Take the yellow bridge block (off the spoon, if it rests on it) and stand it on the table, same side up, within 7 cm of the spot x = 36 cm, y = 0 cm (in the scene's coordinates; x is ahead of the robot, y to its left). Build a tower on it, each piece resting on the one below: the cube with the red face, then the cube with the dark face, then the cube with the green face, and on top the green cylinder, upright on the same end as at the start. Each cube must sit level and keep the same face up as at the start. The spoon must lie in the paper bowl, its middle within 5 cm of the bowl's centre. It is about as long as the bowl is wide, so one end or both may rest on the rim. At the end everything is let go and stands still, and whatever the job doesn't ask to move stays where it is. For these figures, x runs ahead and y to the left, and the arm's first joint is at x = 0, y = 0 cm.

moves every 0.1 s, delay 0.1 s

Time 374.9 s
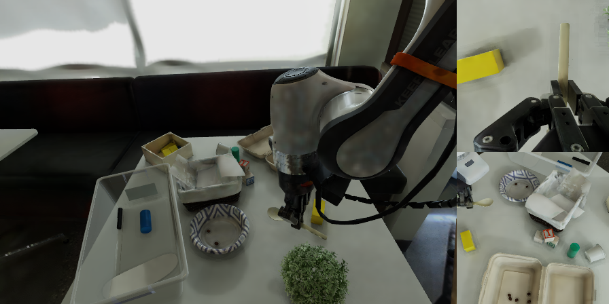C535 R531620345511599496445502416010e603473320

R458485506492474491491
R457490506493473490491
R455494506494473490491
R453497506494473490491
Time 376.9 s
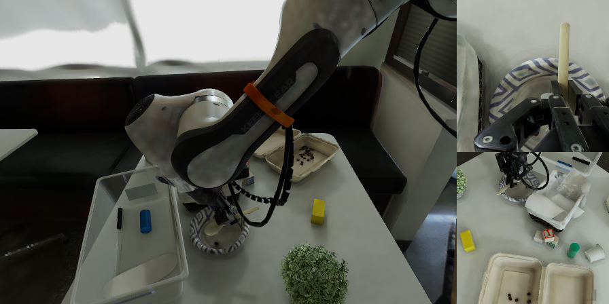C535 R496624351539592510525501403010e573501331

R494520503500497498491
R493518503500497498491
R493516503
R493513503
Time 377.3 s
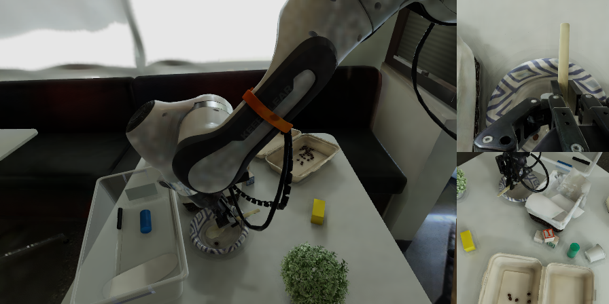C535 R496626350540591511525500403010e572502332

R493512503
R493511504
R493511504
R494510502
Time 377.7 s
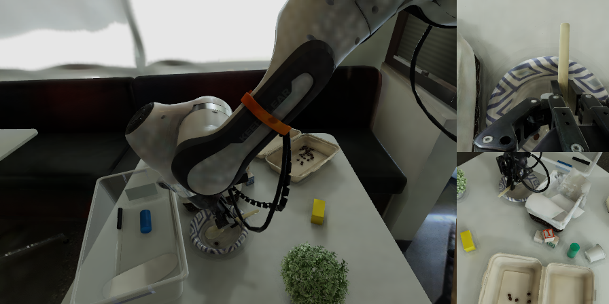C535 R495627351540591511526501403010e571504332

R496508501
R498504501
R500499501
R502497501
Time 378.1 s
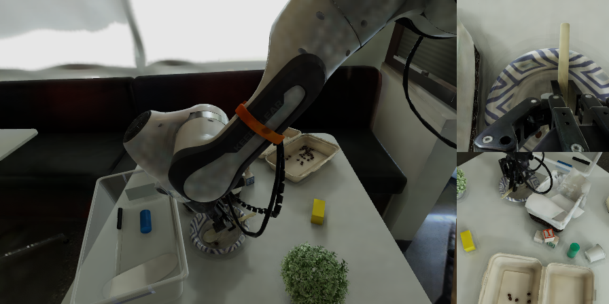C535 R494629351540591511527500404010e569506332

R502496500
R503497499
R503498499
R502498499
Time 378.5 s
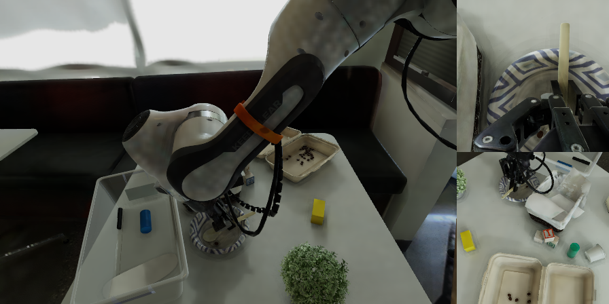C535 R494629352540591512527500404010e569506332

R502498499
R502498499
R502498499
R502498499
R502498499
R502498499
R502498499
R502499499
R502499499
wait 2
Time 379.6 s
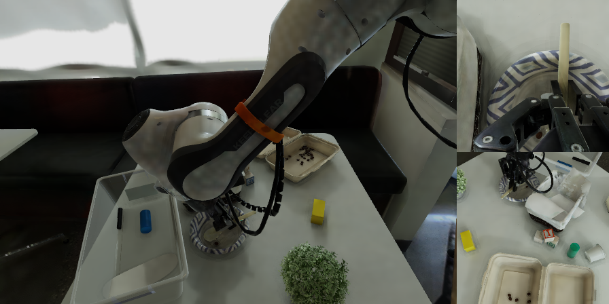C535 R495628351541591512528500404010e570506331

hold
hold
hold
R499501500499501501524
R499501500499501501524
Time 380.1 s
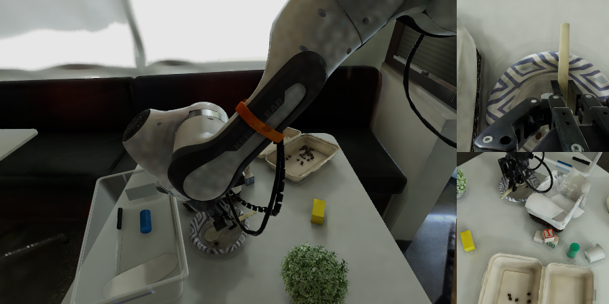C535 R495628351541591512528500404011e570506331

R499501500499501501523
R499501499499501501515
R499501498499500501506
R498501497
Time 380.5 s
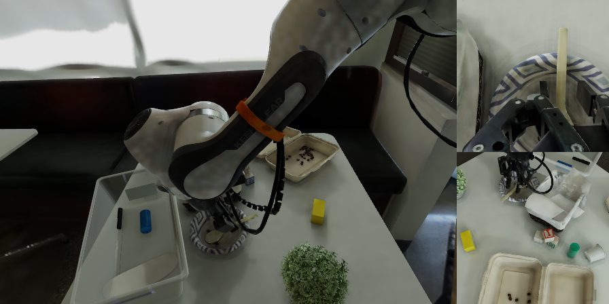C535 R495628352541591512527500404034e570506332

R498501497
R499501498
hold
hold
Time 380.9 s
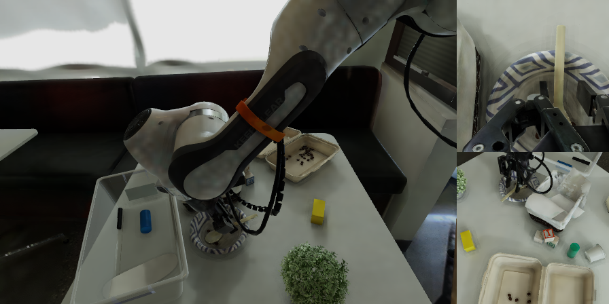C535 R495629351540591511527500404034e570505332

hold
hold
R500485501
R500470501
R505455518499500505506
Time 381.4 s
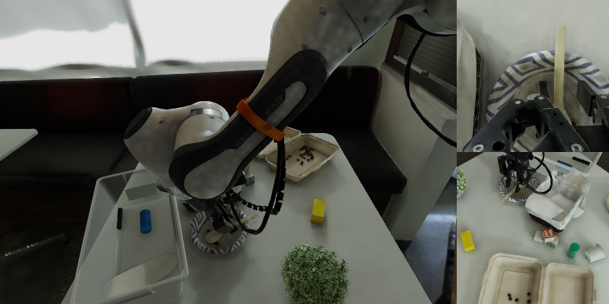C535 R494625352538592511527500404035e573502332

R513445534498499508506
R520445551496499513511
R525450560495499516506
R525462556496499515510
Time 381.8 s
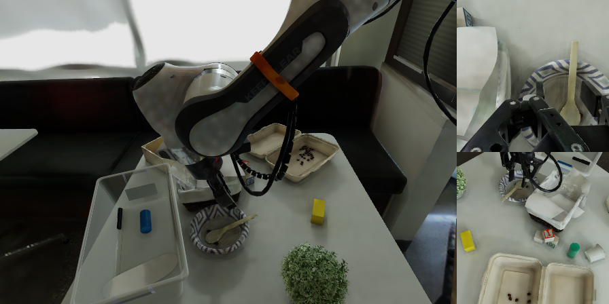C535 R497609367525596507526500404047e583493334

R523472548496498513506
R518479538497498512506
R511486524498498509500
R509488525498498509506
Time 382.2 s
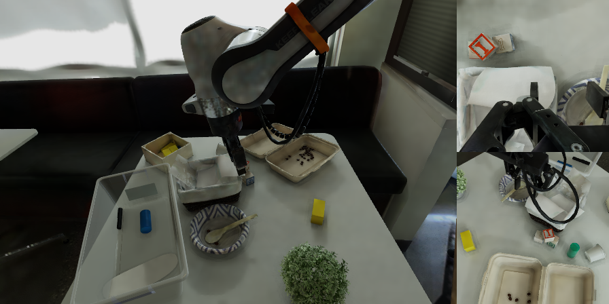C535 R503602381513599504526500404054e593486337

R508488529497497509506
R508487536497497510500
R507489531497498508500
R507495533497498509506
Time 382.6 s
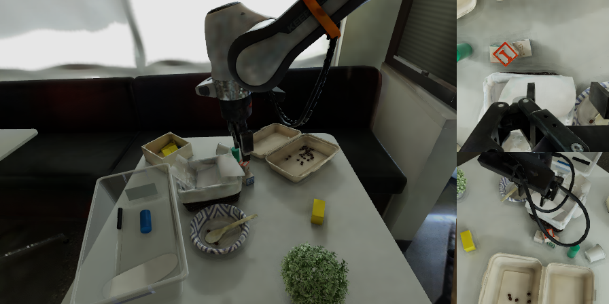C535 R505599390505600501527500404059e598484339

R505501534497498510506
R505505539497498511500
R503505531497498509500
R498518524497498508500
